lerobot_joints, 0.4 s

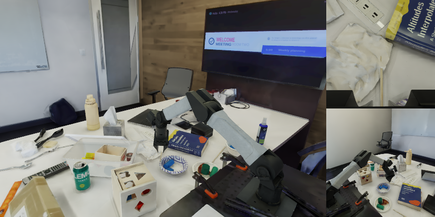R joints -2 154 118 -31 20 41, 552 -53 65, 35 -36 -87, -73 -68 -1, 27. Camera -100 571 642, 67 -65 -34, -69 -72 3
{"j1.pos": -2.3, "j2.pos": 154.5, "j3.pos": 118.0, "j4.pos": -31.0, "j5.pos": 20.1, "j6.pos": 41.0, "grip.pos": 37}

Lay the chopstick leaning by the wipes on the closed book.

{"j1.pos": -2.4, "j2.pos": 155.3, "j3.pos": 117.5, "j4.pos": -31.0, "j5.pos": 20.5, "j6.pos": 41.0, "grip.pos": 36}
